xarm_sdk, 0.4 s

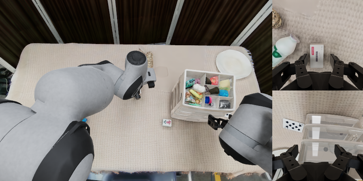R 422 -336 162, 56 5 -83, -10 99 -1, 78. L 553 37 25, 0 0 -100, -96 -27 0, 50. Camera 234 18 853, 37 2 -93, 9 -100 2
right.set_servo_cartesian([421.5, -335.9, 161.7, -179.3, 34.1, -173.7])
right.set_gripper_position(780)
left.set_servo_cartesian([553.4, 37.3, 25.1, 179.7, 0.1, -74.4])
left.set_gripper_position(501)

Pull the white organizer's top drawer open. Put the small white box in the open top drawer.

right.set_servo_cartesian([427.7, -337.6, 150.4, -180.0, 32.9, -174.3])
left.set_servo_cartesian([558.8, 34.8, 17.1, 180.1, 0.2, -73.9])
left.set_gripper_position(500)
